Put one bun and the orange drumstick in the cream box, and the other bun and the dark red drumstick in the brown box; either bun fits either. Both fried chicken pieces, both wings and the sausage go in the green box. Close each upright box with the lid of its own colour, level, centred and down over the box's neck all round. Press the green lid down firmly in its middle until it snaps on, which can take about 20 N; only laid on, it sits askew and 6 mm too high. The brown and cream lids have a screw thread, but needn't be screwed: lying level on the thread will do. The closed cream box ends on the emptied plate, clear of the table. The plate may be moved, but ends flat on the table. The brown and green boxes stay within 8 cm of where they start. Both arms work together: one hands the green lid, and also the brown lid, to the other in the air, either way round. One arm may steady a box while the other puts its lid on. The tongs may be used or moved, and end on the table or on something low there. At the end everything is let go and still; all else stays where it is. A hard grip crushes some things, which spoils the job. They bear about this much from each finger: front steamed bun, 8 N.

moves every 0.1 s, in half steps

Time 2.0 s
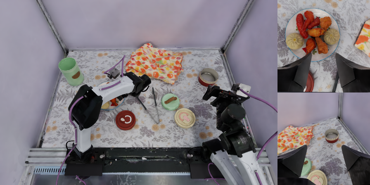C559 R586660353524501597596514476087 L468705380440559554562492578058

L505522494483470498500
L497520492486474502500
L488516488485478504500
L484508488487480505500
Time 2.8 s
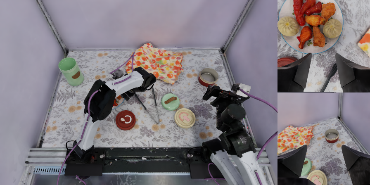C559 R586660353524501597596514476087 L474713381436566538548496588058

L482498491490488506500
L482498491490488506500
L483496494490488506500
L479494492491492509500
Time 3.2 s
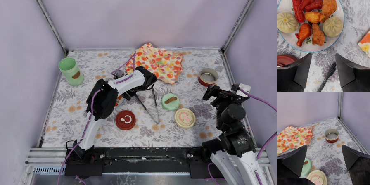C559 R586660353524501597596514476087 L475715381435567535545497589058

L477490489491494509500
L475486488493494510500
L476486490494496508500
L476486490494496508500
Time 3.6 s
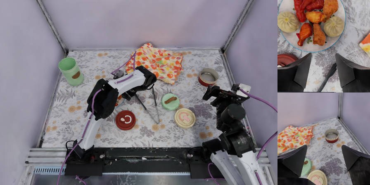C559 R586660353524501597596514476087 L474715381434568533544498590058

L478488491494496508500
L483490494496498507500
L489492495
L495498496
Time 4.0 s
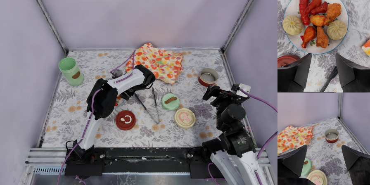C559 R586660353524501597596514476087 L472713380432567531542501591058

hold
hold
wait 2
L494508504
L488514505
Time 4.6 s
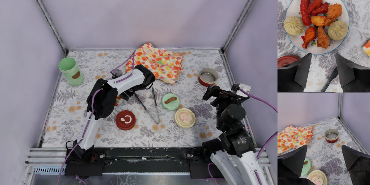C559 R586660353524501597596514476087 L472714380432566530542502591058

L477530511
L466540519
L461552525
L463556531505502494500
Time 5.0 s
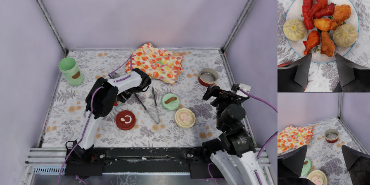C559 R586660353524501597596514476087 L465722379429565527540506591058

L478546532508504493500
L492538530509504491500
L503522526510506494500
L507514521507506495500
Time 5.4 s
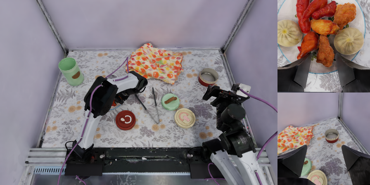C559 R586660353524501597596514476087 L463728381430566528540504591058

L506506516506504496500
L503502512504504497500
L502502510
L502502510
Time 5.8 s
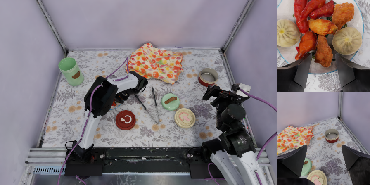C559 R586660353524501597596514476087 L463728382431566529541503591058

L502504510
L503502508
R494502499 L504502506
R488504501 L505502503
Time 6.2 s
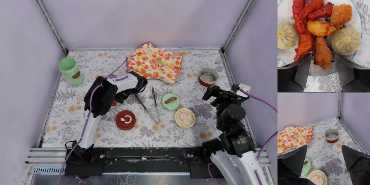C559 R585660353523501597596514477087 L463728383431565531542503591058

R465516503495498502500 L506502501
R446526505492498503500 L504502500
R432536507489500504500 L504502500500500496460
R435540506489506504500 L504500500500498496460
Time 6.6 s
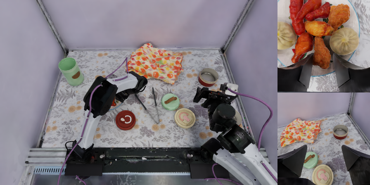C559 R573664353512507599598513487087 L463728384432565532543500590040

R454530507493514505500 L503500495499500497460
R457524506496516509495 L499498488496498500469
R451522505497514512495 L501498489496498500469
R437522505497510512495 L500498491496498500469
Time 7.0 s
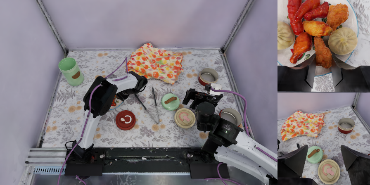C559 R564670354513513598598511486083 L463728384432566533543499590032

R430518506496508513495 L501490494
R429510508497508514495 L503484495
R429500508498506517495 L504480497
R427502504498506517500 L503460504
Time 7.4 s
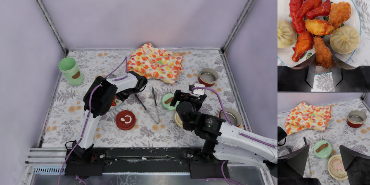C559 R548677355510520597599511488076 L464728383433568530542501591032

R427506504497504516500 L501440512502502501490
R434504503496504513500 L498428517504504502490
R433506505495504511500 L489412519505508503490
R431504504496502509500 L480398519508510502490
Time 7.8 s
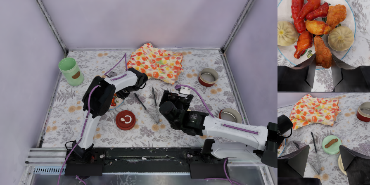C559 R536682356508526596599513489076 L464723384434569530543502590032

R422506504496500509500 L477386520509512500490
R447504503496502507500 L480406517508510502490
R445504502495500506500 L477412520507514504490
R437504502494498508500 L472418522507516504490
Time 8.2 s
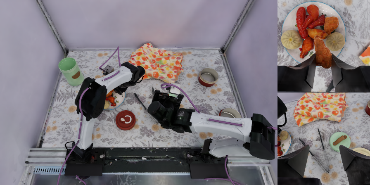C559 R526685357506530595598514489076 L462712385438571534547499588032

R417510502492496507500 L464410525507518504490
R436510500494496504500 L468422524508514502490
R440510500492496503500 L462422528511516501490
R438506499492496503500 L457424533508520502490
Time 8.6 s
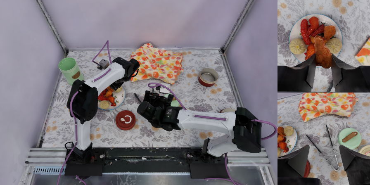C559 R517689358504534594599514491076 L458703387441571537552498586032

R421508502491496505500 L448418537509522500490
R413518500490494502500 L439414544509524500490
R414522498488494501500 L434416544511526501490
R414520498488494501500 L433424545507528504490
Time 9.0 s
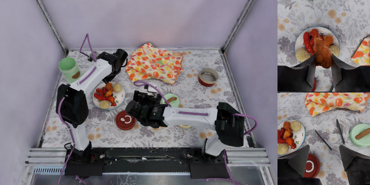C559 R502693359500540592599515493076 L448692391447573544560496580032

R436508498490496502500 L453444537507522504490
R436510498491496500500 L453448542506522505490
R435514497491494500500 L452448543507524504490
R419518498489494499500 L440440551508526502490
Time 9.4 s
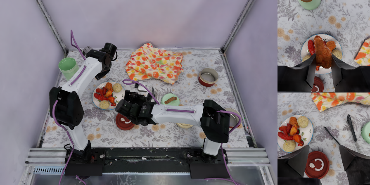C559 R491697360497545589599516495076 L439688394452575545567498574032

R438516494492494498500 L451440545513520502490
R443514494492496498500 L448438548513520502490
R444512495492496498500 L449436555513524502490
R429512499492496498500 L434430563513526502490
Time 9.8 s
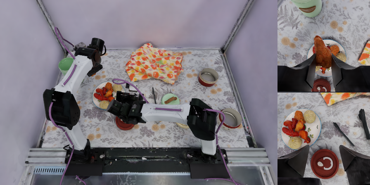C559 R480700360495549587599516497076 L430685397457577547574500568032

R446512496493496496500 L441436558514520503490
R445518493491496496500 L442444559513522504490
R439518493489494495500 L446456560510526503490
R421516497490494497500 L439458566507526504490
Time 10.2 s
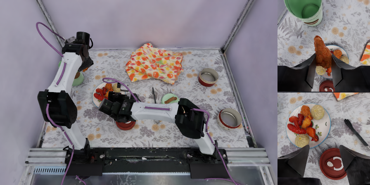C559 R470704361492553584599516499076 L421680401463578550579498561032

R419524494489494495500 L420466572505526503490
R424532492488492492500 L419478574500528504490
R425530490486494491500 L421488571496530503490
R436526491488494492500 L423498567494532504490
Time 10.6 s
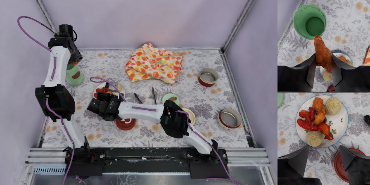C559 R455709362489558581599516502076 L407677409470580552585498553032

R449522491489494490500 L426504560492532503490
R466520488490496488500 L433508550490530502490
R479512488494496490500 L450506543492526503490
R488506488495498491500 L461508534494522504490
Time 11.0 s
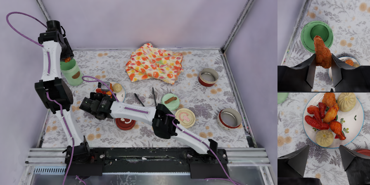C559 R447712362488561578599516503076 L397679415476583551590499544032

R500506487496498489500 L468508529495518502490
R498498490499500493500 L480504523498514504490
R504498491499500493500 L483500521501508503490
R509500491501500494500 L489500514503504504490
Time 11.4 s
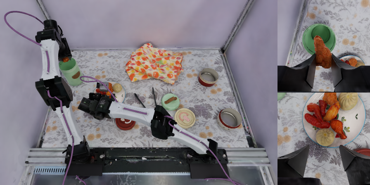C559 R446713361489563577599513504076 L395681416481585548593500537032

R507496490 L492496516505502504490
R504494491 L488494521506500505490
R504494491 L488494521506500505490
R505494494 L489494519506500505490
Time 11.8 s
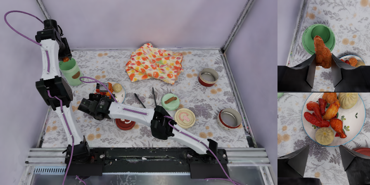C559 R446714360489563577599512504076 L395681417481585549593500536032

R506494496 L490496515505500504490
R508492502 L492496512
R507492504 L493494510
R506488505 L495494506
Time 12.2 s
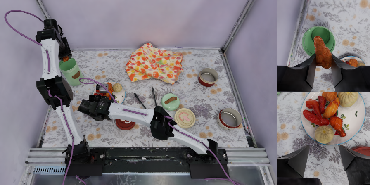C559 R447714360489563577599511504076 L394681418481585550594500535032

R504488506 L496496505
R502488505 L496496503
R500486504
R500486504
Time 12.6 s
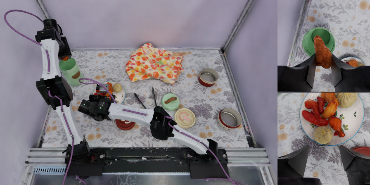C559 R447714360490563577599510504076 L394680419480584551593500535032

R498488504
R499488502
R497488501
R497488501
R497490501
R497488501
R497490501
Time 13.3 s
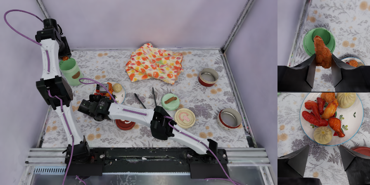C559 R447714360490563577599510504076 L394680419480584551593501536032

R497492501
R499494502
R499496502
hold
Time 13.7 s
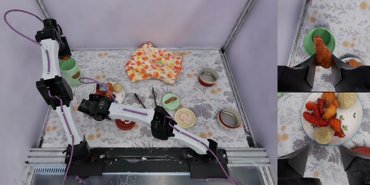C559 R447713360490562578599511504076 L394680419480584551593501536032

hold
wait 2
R501500498498496499500
R504498495496492500500
R514490489492484498500
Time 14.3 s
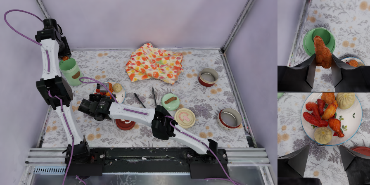C559 R448712360490562578599511504076 L394680419480584551593501536032

R520486481487472496500
R523480480482464496500
R524480483481458498500
R529486485480452495500
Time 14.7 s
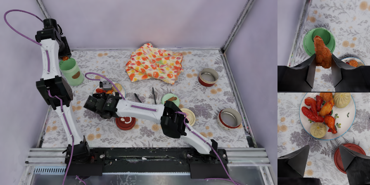C559 R455706357482567572598509516076 L394680419480584551593501536032

R535496484478448491500
R534500481478444489500
R536504482478442487500
R541506480478442485500
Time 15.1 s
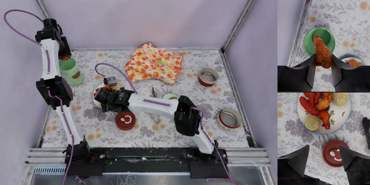C559 R463702356472574561594507535076 L394680419480584551593501536032

R544506479478440485500
R548508479479440483500
R548508479480438481500
R552510481481438480500
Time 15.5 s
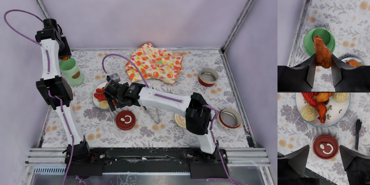C559 R471698355464580549584505554076 L394680419480584551593501536032

R558514477480440477500
R545524475483452480500
R541522475483456480500
R536524475485458481500
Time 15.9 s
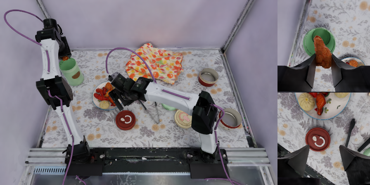C559 R478697355462584539573501568076 L394680419480584551593501536032

R537522478484460483500
R535516484485464486500
R529512485487470489500
R523512485487472489500
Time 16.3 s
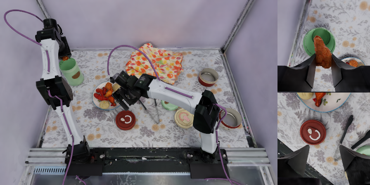C559 R483696355464587532565499576076 L394680419480584551593501536032

R519512485488474492500
R516512486488476492500
R512508488489478495500
R510504489491480496500
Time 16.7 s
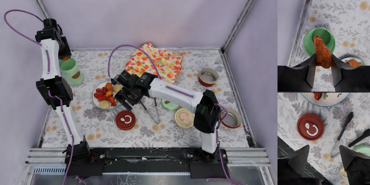C559 R486697354466590527559498581076 L394680419480584551593501536032

R504502491492482498500
R500502491493486501500
R495502493492488503500
R492502494492490503500
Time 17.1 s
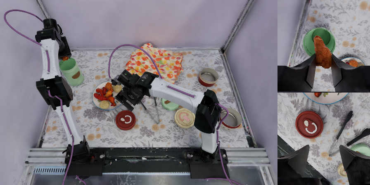C559 R488697354466590526557497582076 L394680419480584551593501536032

R492504494492492503500
R492506494492492503500
R494508495493492501500
R495510496496494500500
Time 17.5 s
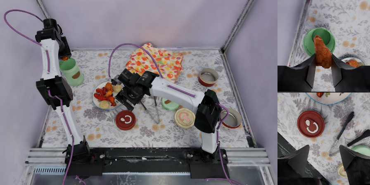C559 R487696353464590524554499584076 L394680419480584551593501536032

R495510497
R496512498
R497510501
R497510501
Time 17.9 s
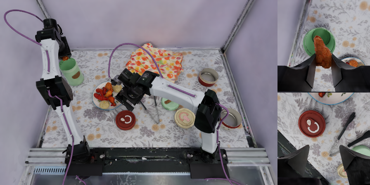C559 R487696353464590522553500585076 L394680419480584551593501536032

R499510502
R499510502
R499508502
R499504502
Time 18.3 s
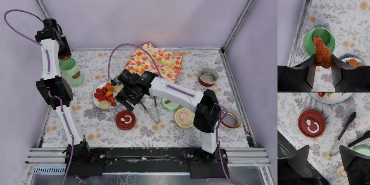C559 R487697353464591522553500585076 L394680419480584551593501536032

hold
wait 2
R494502499501504503500 L495504502
R488504501500508504500 L491508505498502499490
R472508502502518510500 L482512509496506498490
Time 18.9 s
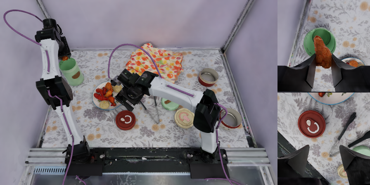C559 R487697353464591522553500585076 L393680419480584551593501536032

R462514506503528512500 L476518513493508496490
R449520509506538516500 L480520508491510496490
R443526508507542517500 L488522501491510496490
R437530507509548518500 L502520492489510495490
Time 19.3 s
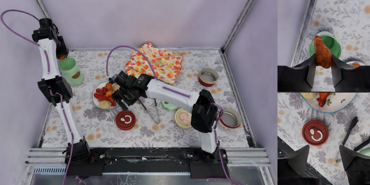C559 R481698354462588528563503578076 L388682422480584550593501536032

R437532511511554519500 L510510489493508496490
R437534516513556520500 L511502496496508498490
R436532518515558520500 L510504494496506498490
R437526520516558521500 L510504494496506498490
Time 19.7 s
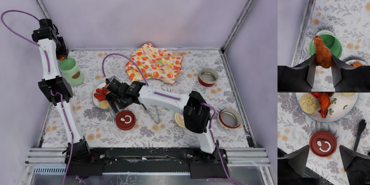C559 R471705354464584541579505561076 L388683421481585548594502534032

R436518522519558520500 L509502495
R434508526523558522500 L508502497
R436502527524556523500 L508502497
R439502526525556521500 L505500498
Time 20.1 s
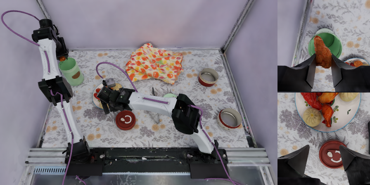C559 R461709356469578555591506542076 L389683421483586547595501532032

R444502524524556519500 L504498502
R463498522520544514500 L503498504
R479502516518540509500 L503498504
R491504514516538503500 L501498503
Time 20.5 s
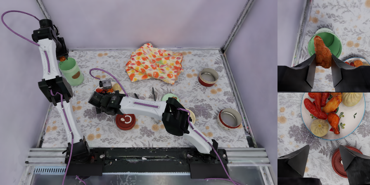C559 R452711358474571565596511526076 L389683420483587547595501532032

R486500515516536503500 L501498503
R488506507514532503500 L501498503
R498510504512528497500 L501498503
R503508504512526497500
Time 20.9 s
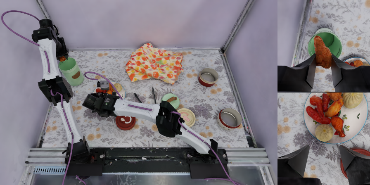C559 R448712360480567571598513515076 L389683420483587547595501532032

R502502505512524497500
R507502504511522496500
R508502502511520496500
R511504501510518494500 L499496502
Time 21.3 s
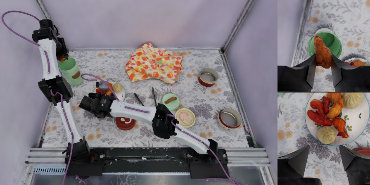C559 R445712360484565574599515508076 L389684421483587547595501532032

R513504500510514494500 L499496502
R516502499508512493500 L499494502
R520502496508508493500 L500496500
R516498499508508493500 L500496500
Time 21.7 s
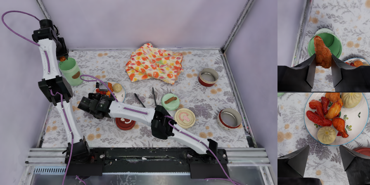C559 R445713360486565575599514506076 L389684421483586547595501532032

R513498500507506495500 L500496500
R513498500507506495500 L500496500
R512500499506506496500 L500496500
R510500498504504495500 L500496500
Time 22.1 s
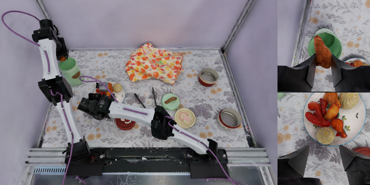C559 R446712360488563577599513504076 L389684421483586547595501532032

R509502500 L500496500
R506504501 L500496500
R504504502
R502504501
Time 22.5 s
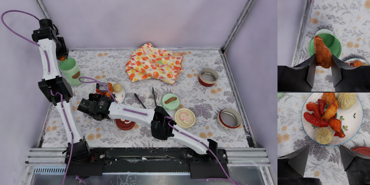C559 R447712360490562577599511504076 L389683421483586548595501532032

hold
L499504497
L499504497
L499504497
L501504498
L501504498
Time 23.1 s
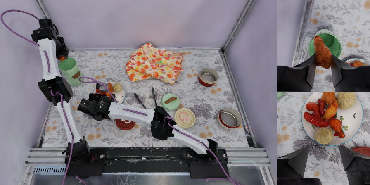C559 R447712360490562577599511504076 L389682421483586549595501532032

L501504498
L501506498
L500506500
L500506500
L500506500
L500506500
L500506500
R496506507 L500534500495500497490
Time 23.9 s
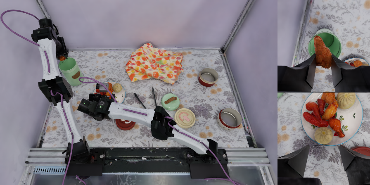C559 R447713360490563577599511504076 L389682421483586548595501532032

R494510513 L502564501489500495490
R489520528499500502495 L504582500487500494490
R483526539498500504495 L503564508494502495490
R482518547501498507495 L501546516502502496490
